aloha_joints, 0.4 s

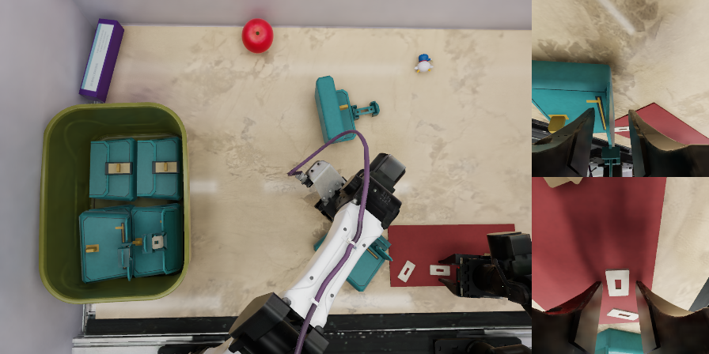R joints 6 78 34 -46 0 101, 182 -251 18, -2 0 -100, -100 8 2, 37. L joints -41 130 111 -71 4 -88, 300 -21 68, -5 -5 -100, 72 -69 0, 31. Camera 307 199 870, 12 -4 -99, -1 -100 4
[-0.723, 2.273, 1.938, -1.231, 0.069, -1.529, 0.36, 0.103, 1.364, 0.585, -0.797, 0.000, 1.755, 0.43]

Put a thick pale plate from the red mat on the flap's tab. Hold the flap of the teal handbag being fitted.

[-0.726, 2.279, 1.921, -1.228, 0.067, -1.537, 0.35, 0.112, 1.371, 0.581, -0.781, 0.000, 1.747, 0.42]
